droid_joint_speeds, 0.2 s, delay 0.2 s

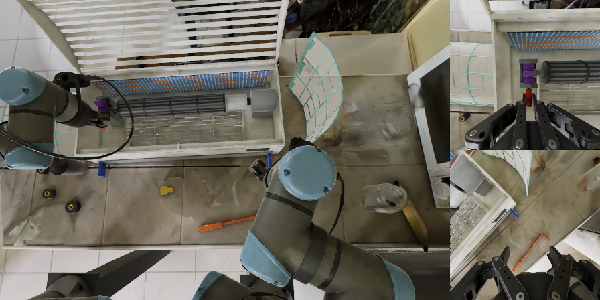R joints 65 -113 129 -104 -89 17, 337 -310 194, 0 0 -100, -68 -74 0, 87. L joints -87 -101 -111 -53 91 0, 541 202 122, 10 0 -100, 4 -100 0, 15. Camera 295 -217 852, 21 4 -98, 0 -100 -5

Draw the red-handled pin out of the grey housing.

[0.00, 0.00, 0.00, 0.00, 0.00, 0.00, 0.00, 0.00, 0.15, -0.18, 0.03, 0.00, 0.00, 1.00]
